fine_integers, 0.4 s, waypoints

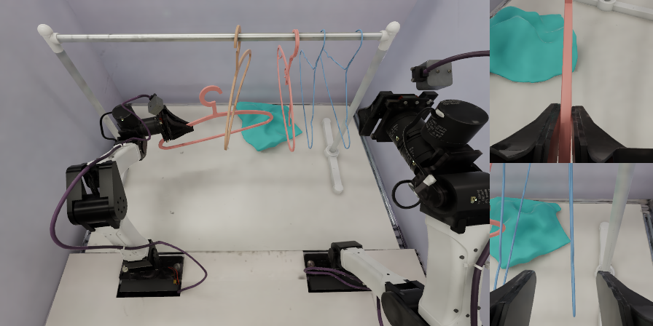R 256 -288 474, 98 1 -18, 1 -100 0, 44. L 418 187 233, 27 -96 0, -96 -27 6, 6. Camera -105 14 851, 52 -2 -86, -2 -100 2
25586,-28798,47353,-24110,-107,-19997,4414,41818,18675,23268,14306,-10183,13636,645

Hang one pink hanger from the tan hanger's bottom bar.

25580,-28800,47368,-24109,-109,-20002,4414,43471,18019,24076,13981,-10660,13464,0
